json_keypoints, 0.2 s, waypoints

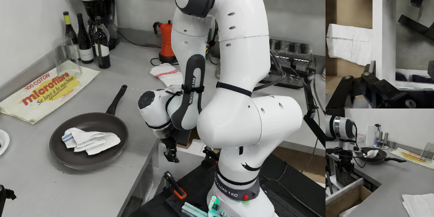R 310 -79 215, -13 -38 -92, -50 82 -27, 79. Camera -261 488 1088, 60 -50 -62, -64 -77 0
{"arm": {"points": [325.6, -33.3, 325.3, 334.3, -119.3, 228.5, 284.8, -37.7, 202.2]}}

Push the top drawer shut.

{"arm": {"points": [312.6, -14.3, 309.6, 322.6, -99.2, 209.3, 268.0, -8.3, 185.8]}}
